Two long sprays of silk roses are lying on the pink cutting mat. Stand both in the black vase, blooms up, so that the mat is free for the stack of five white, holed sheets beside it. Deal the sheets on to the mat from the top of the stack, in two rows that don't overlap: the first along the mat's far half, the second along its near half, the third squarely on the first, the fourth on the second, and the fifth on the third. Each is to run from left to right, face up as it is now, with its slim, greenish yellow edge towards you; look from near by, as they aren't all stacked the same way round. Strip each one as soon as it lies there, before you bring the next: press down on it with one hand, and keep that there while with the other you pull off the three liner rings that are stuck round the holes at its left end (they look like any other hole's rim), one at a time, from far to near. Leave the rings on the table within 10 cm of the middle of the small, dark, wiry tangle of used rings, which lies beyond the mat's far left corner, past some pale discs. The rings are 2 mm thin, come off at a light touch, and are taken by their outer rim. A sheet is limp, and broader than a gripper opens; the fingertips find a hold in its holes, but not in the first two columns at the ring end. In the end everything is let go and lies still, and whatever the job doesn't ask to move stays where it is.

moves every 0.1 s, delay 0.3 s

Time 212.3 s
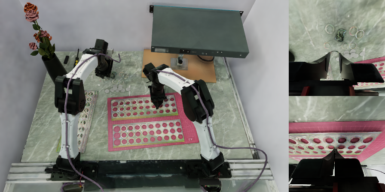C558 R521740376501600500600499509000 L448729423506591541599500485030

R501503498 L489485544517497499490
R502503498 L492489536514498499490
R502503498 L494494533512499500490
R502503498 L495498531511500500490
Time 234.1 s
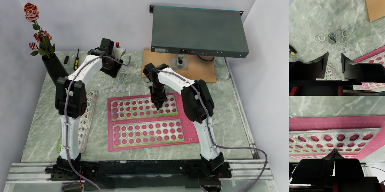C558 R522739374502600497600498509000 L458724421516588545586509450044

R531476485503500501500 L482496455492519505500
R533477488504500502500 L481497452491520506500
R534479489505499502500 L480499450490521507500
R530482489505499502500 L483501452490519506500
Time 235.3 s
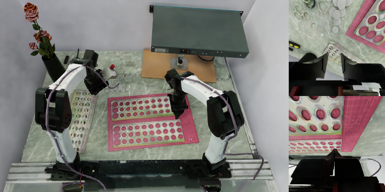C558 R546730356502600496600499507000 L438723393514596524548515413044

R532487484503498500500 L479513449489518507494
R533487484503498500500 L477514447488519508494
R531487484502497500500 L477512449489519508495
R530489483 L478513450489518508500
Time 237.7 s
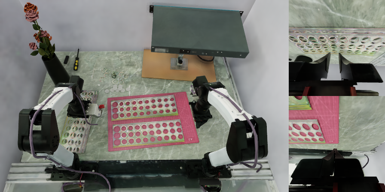C558 R568723343500600499600500509000 L418731360499600504492504400029

R499500502 L501501498
R499500502 L501500499
R499500502 L500500500
R499500502 L500500501
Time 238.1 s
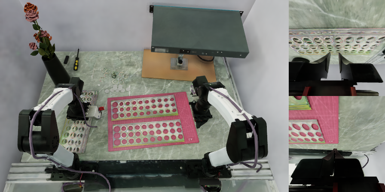C558 R568723343500600499600500509000 L418732357499600500492500400029

R499500502 L500501501
R499500502
R499500502
R500500502
R500500502
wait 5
L502506501
L503512501501499500500
L503512500
L502512502
L502511504
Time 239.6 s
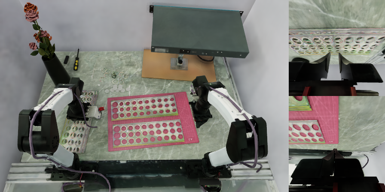C558 R568723343500600499600500509000 L418732357499600499492499400029

L502511504
L502512503
L501512503
L501510503
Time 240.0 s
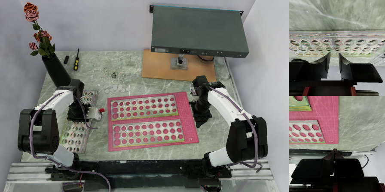C558 R568723343500600499600500509000 L418735357499600501492501400029

L501510502
L501509502
L501507501
L501506501
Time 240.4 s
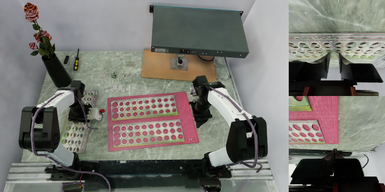C558 R568723343500600499600500509000 L418738358499600501493501400029

L501504500
L501504500
L501504499
L501504499
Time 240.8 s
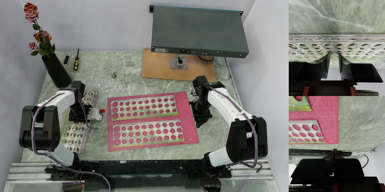C558 R568723343500600499600500509000 L418739358499600501493501400029

L501503499
hold
hold
hold
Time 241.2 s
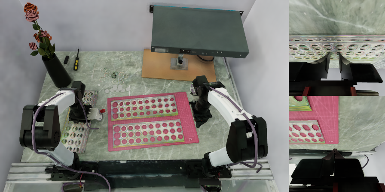C558 R568723343500600499600500509000 L418739358499600501493501400029

hold
hold
hold
L501501499499500499471
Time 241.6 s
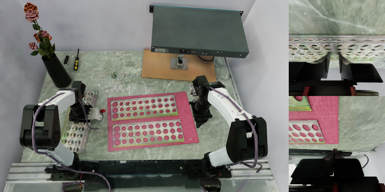C558 R568723343500600499600500509000 L418740358499600501494501400029

L501501499499500499471
L502501500499500499483
L502501501500500499491
L502501502500500499491
L502501503500500499491
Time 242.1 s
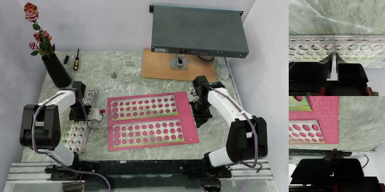C558 R568723343500600499600500509000 L418740357498600499494499400009

L502486502
L502471502
L503458502
L504448503502499499491
L513451500503494499491
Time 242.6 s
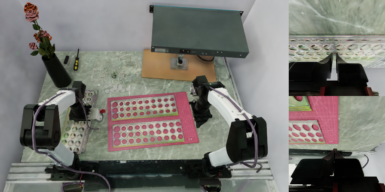C558 R568723343500600499600500509000 L418739357498600498494498400009

L521458494502489499491
L533470490501482499491
L540478489500476499491
L543482490501471499491
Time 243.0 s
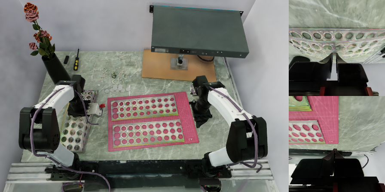C558 R568723343500600499600500509000 L420729359498600499496499400009

L545484491502468499491
L544488491502466498491
L545489491501465498491
L546489492502465498491
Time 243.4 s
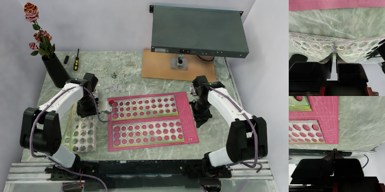C558 R568723343500600499600500509000 L432724356498600498513499401009

L547488494502465499491
L548488494502465498491
L547488494502465498491
L547488493502465498491
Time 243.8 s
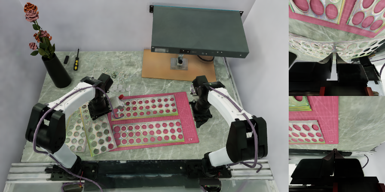C558 R568723343500600499600500509000 L448724353497600498543499410009

L547488493502466499491
L548488493502466499491
L548488494502466498491
L548487494502466498491
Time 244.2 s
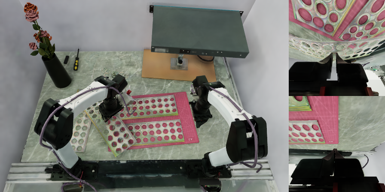C558 R568723343500600499600500509000 L462723351497600498567501426009

L547487494502466498491
L548487494502466498491
L548487493501467499491
L548487493501467499491
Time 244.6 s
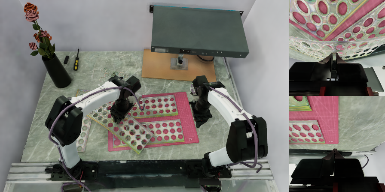C558 R568723343500600499600500509000 L475723349497600498583501445009

L548487494501467499491
L546488493501467499491
L542488494501469499491
L530488496501475499491
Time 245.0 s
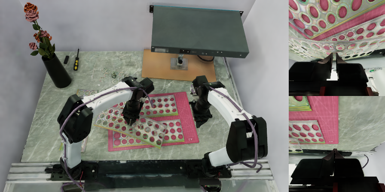C558 R568723343500600499600500509000 L491722347497600498597502474009

L525491497501480499491
L520494498501484499491
L519495500502486499491
L516498500502491499491
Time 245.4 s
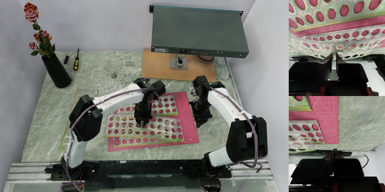C558 R568723343500600499600500509000 L502722345498600498600502496009

L512498501502494498491
L510498503502496498491
L509498505503497497491
L509499505503499497491
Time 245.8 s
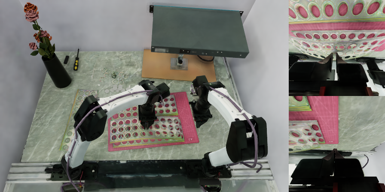C558 R568723343500600499600500509000 L506724343496600497600504508010

L509499504503499497491
L508501503502500497491
L506500503
L504499503
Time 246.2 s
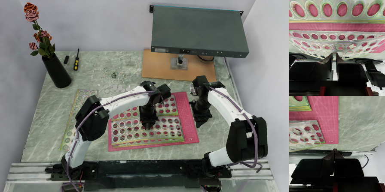C558 R568723343500600499600500509000 L508726344497600497599504510010

L503497502
L502496502
L501496501
L501496501
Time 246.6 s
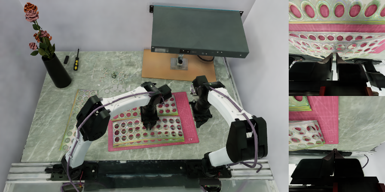C558 R568723343500600499600500509000 L509726344498600497599503511010

L501496501
L501496501
L501496501
L501496501
L501497501
L501497501
L501497501
L501497501
L501497500
L501497500
L501497500
L500497501
L500497501
L500497501
L500497501
L500497501
L500497501
L500498501
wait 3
L500506500
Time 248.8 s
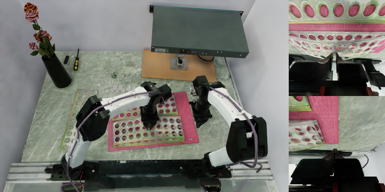C558 R568723343500600499600500509000 L509726344498600498599502510010

L500511500
L500517500
L498522499
L497524498
L498524498
L498520499
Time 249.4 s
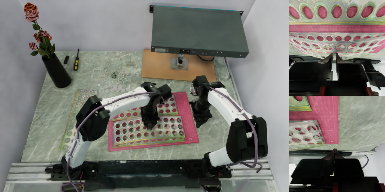C558 R568723343500600499600500509000 L510728344500600499599500510010

L498520499
L497520499
L496522497499500503491
L496521497498500503491
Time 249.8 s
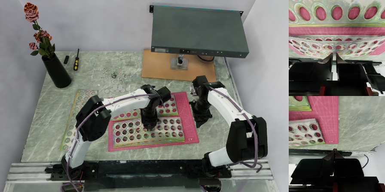C558 R568723343500600499600500509000 L510730344500600499599500510010

L496522497498500503491
L496522497498500503491
L495523496498500504491
L494521496497500504491
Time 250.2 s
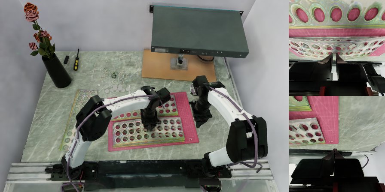C558 R568723343500600499600500509000 L510732345501600500599499510010

L495519496497500504491
L494519496497500504491
L494519496497500505491
L494519495497500505491
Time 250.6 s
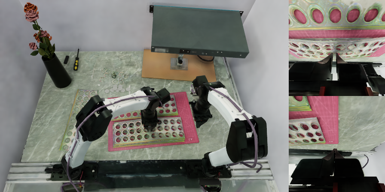C558 R568723343500600499600500509000 L511734345502600501599498510010

L493518496497500505491
L494517496497500505491
L495513496498500504491
L497507498
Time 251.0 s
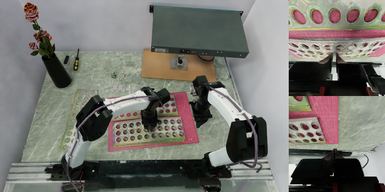C558 R568723343500600499600500509000 L510735345502600500599498511010

hold
hold
hold
hold
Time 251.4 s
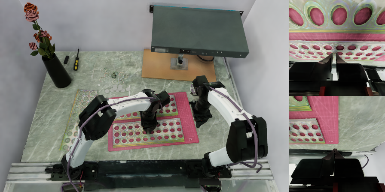C558 R568723343500600499600500509000 L509739344498600498599502511010

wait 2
L500499500500500500517
L500499500500500500517
L500499500500500500515
L503499501
L502499501
L501498501
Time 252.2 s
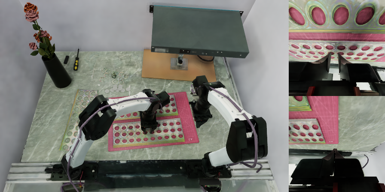C558 R568723343500600499600500509000 L509739344497600498599503510025

hold
L501492501
L501485501
L502479501
L502473502
L502471502
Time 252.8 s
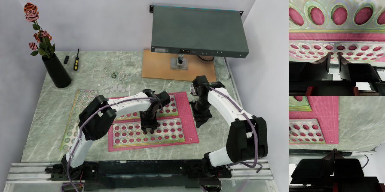C558 R568723343500600499600500509000 L509739344497600498599503510025

L501471501
L500474500
L500476500
R485503498 L485478503501507498506
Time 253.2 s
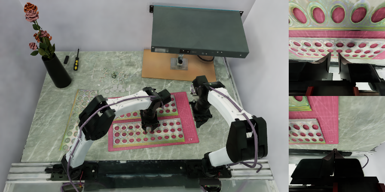C558 R568723343500600499600500509000 L509734344497600498599503510025

R470506497 L472478507501513498506
R468507497 L469480508501515497505
R462509497 L462482511501518498507
R461510498501504500500 L458486512501521498507
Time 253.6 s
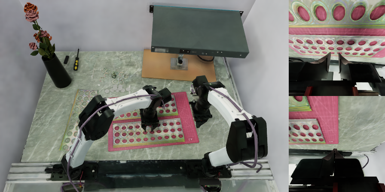C558 R567723343500600499600500509000 L508732344496600497600504508028

R465509499502504500500 L464489509501520498505
R460509499502503500500 L462490510501521498507
R458508501502504501500 L461489511502522497506
R463507502502503501500 L466491509502519497500
